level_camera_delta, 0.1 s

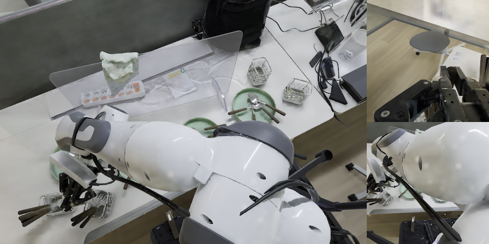R -360 762 36, -49 44 -75, -83 1 55, 15. Camera 1039, 0 92 38, 100 0 0

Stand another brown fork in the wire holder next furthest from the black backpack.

R500512499500500501485
